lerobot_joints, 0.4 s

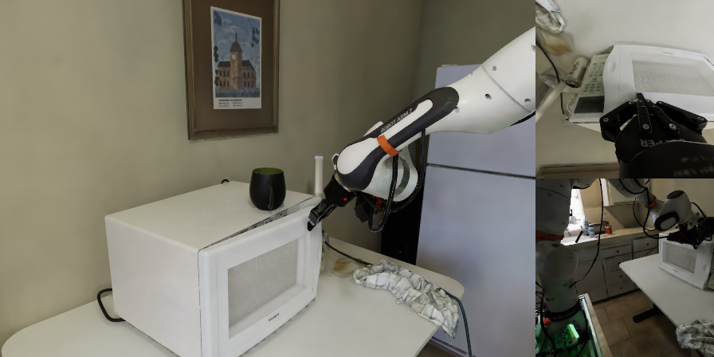R joints 24 20 -21 -115 39 169 -37, 735 11 271, 59 7 -81, -11 99 0, 0. Camera 240 738 602, 65 -72 -22, -74 -67 1
{"j1.pos": 23.8, "j2.pos": 20.4, "j3.pos": -21.4, "j4.pos": -114.8, "j5.pos": 39.2, "j6.pos": 169.0, "j7.pos": -37.4, "grip.pos": 0}

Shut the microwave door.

{"j1.pos": 23.8, "j2.pos": 20.6, "j3.pos": -21.6, "j4.pos": -114.7, "j5.pos": 39.2, "j6.pos": 169.0, "j7.pos": -37.4, "grip.pos": 0}
